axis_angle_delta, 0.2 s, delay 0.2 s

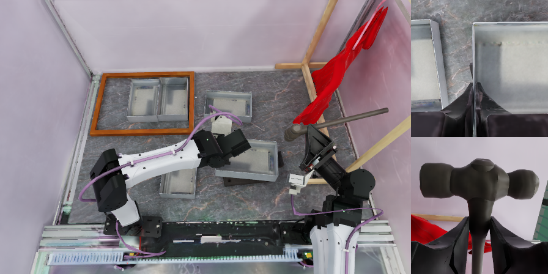R 229 -235 328, 74 67 11, -27 13 95, 26. L 216 21 167, 60 -3 -80, -6 -100 0, 3. Camera -165 30 998, 48 4 -88, 5 -100 -2

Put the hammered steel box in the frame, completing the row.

right position: -0.1 0.0 0.6; rotation: -0.18 -0.98 0.00 1.9; gripper: 0.0
left position: -0.9 -1.0 0.1; rotation: -0.28 -0.29 0.92 12.9; gripper: 0.0
